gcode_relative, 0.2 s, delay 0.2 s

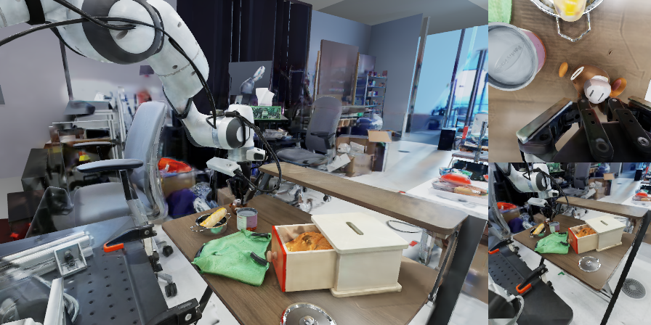R 679 301 28, 0 0 -100, -19 98 0, 17. Camera 284 -402 387, 48 84 -24, 87 -50 0

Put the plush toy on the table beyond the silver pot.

G91 G1 X0.8 Y0.5 Z0.1 A-0.1 B-0.2 C0.0 S49.5
